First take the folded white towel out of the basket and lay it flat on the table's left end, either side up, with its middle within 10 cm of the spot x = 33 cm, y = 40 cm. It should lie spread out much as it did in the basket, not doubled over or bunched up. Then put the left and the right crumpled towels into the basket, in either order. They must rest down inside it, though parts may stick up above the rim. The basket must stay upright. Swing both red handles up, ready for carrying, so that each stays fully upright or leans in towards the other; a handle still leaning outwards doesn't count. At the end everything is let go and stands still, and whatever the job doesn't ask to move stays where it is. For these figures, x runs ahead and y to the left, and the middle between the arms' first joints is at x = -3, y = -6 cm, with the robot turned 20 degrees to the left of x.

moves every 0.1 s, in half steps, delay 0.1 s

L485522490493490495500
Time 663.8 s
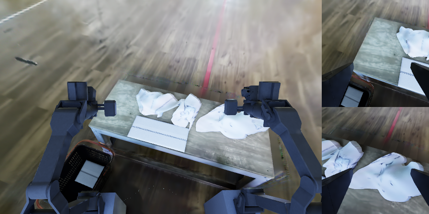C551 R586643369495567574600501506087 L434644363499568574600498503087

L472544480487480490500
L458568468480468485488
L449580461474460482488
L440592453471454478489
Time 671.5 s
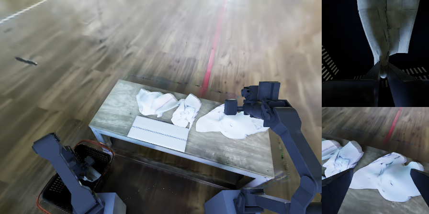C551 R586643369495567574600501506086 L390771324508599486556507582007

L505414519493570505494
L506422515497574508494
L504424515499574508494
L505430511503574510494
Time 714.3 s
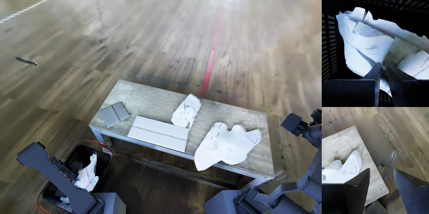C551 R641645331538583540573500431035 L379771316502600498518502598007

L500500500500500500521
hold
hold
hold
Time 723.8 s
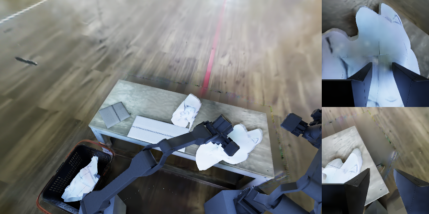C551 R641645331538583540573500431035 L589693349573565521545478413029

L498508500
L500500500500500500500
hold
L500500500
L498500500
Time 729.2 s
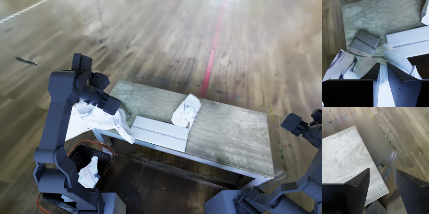C551 R641645331538583540573500431035 L441636360513587547590509458007

L381540467494476503493
L392550467494478501493
L412564466492484499493
L422574467492486499493
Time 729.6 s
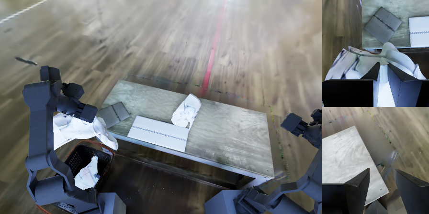C551 R641645331538583540573500431035 L420644353506590543595508471007

L432580466492488499493
L434584465492490497493
L436588465493490495493
L436588465493490495493
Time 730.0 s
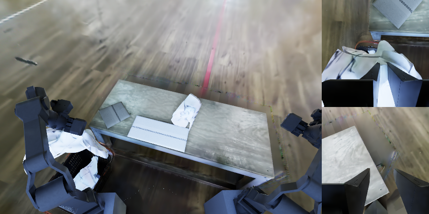C551 R641645331538583540573500431035 L404663345505593536598503479007

L438584467493490495493
L440578469495490495493
L453560475496492497493
L464546483498494498493
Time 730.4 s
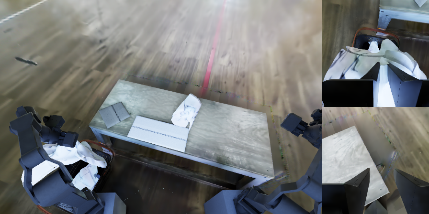C551 R641645331538583540573500431035 L393680338507595531599497486007

L481520493
L492504499
L497494504
L495494503
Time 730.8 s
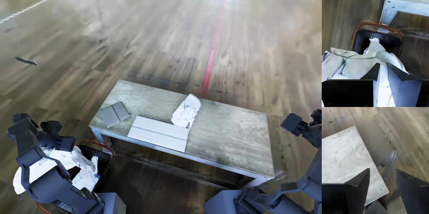C551 R641645331538583540573500431035 L390685336508595530599496488007

L495494503
L496494501
L498494502
hold
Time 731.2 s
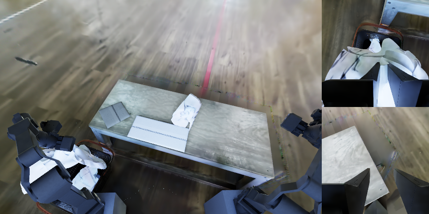C551 R641645331538583540573500431035 L389685336508595531599496488007

hold
hold
hold
hold
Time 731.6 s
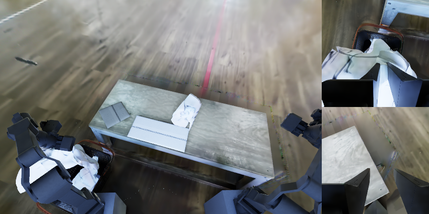C551 R641645331538583540573500431035 L389685336507595531599496488007

hold
hold
hold
hold
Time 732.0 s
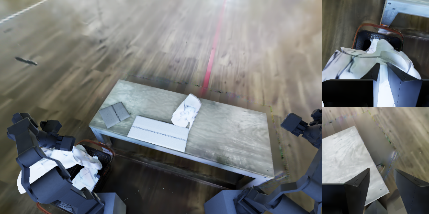C551 R641645331538583540573500431035 L389685336507595531599496488007

hold
hold
hold
hold
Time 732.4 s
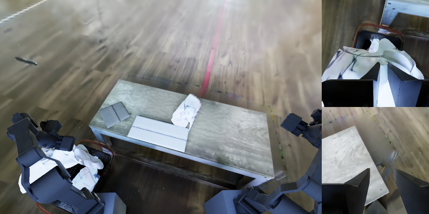C551 R641645331538583540573500431035 L389685336507595531599496488007

hold
hold
hold
hold
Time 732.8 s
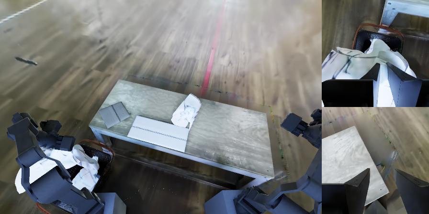C551 R641645331538583540573500431035 L389685336507595531599496488007

hold
hold
hold
hold
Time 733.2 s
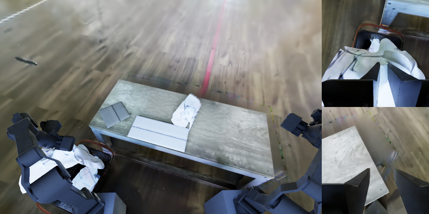C551 R641645331538583540573500431035 L389685336507595531599496488007

hold
hold
hold
hold
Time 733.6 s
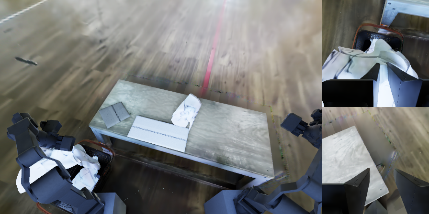C551 R641645331538583540573500431035 L389685336507595531599496488007

hold
hold
hold
hold
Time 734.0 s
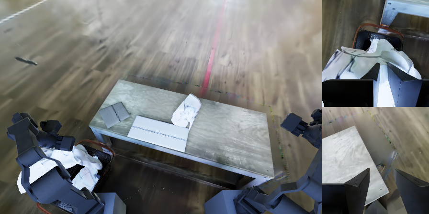C551 R641645331538583540573500431035 L389685336507595531599496488007

hold
hold
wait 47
L479504509
L456508514
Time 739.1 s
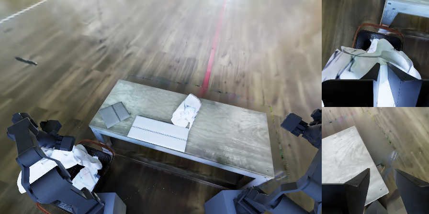C551 R641645331538583540573500431035 L389685336507595531599496488007

L439518518
L432528521
L445548517
L458566512
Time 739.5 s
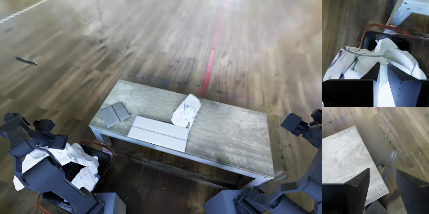C551 R641645331538583540573500431035 L377690340507595531599496488007

L479586507
L489594505
L504596501
L512592500
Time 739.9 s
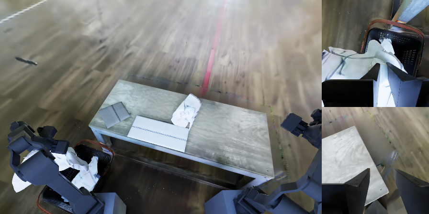C551 R641645331538583540573500431035 L374707341508595531599496488007

L524588499
L532584500
L535580499
L535578497
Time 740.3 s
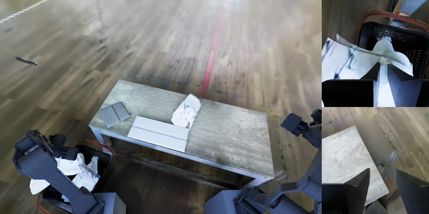C551 R641645331538583540573500431035 L379724340508595531599496487007

L529574498
L524570499
L514562498
L512558500
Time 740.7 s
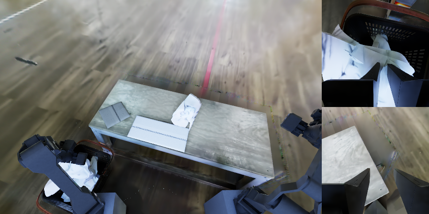C551 R641645331538583540573500431035 L385738340508595531599496487007

L508546501
L506538501
L502520500
L500508500
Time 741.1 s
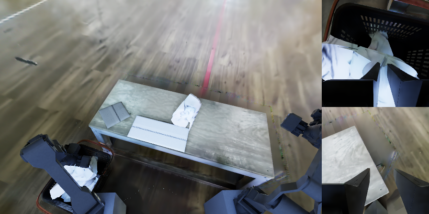C551 R641645331538583540573500431035 L387746340507595531599497487007

hold
hold
hold
hold
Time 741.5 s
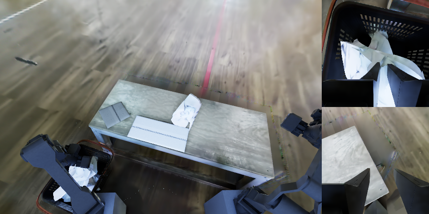C551 R641645331538583540573500431035 L387747340507595531599496487007

hold
hold
hold
hold
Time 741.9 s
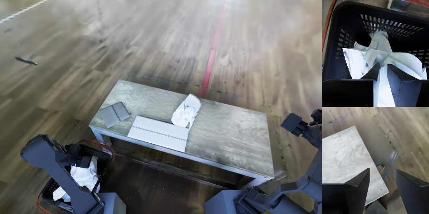C551 R641645331538583540573500431035 L387747340507595531599496488007

hold
hold
L500504500
L500506500
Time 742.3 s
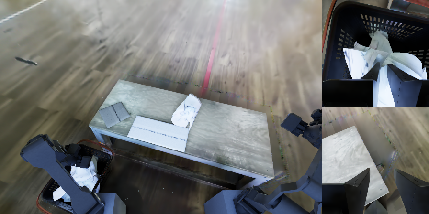C551 R641645331538583540573500431035 L387747340507595531599497488007

L502508500
L502508502
L502508500
L502508500
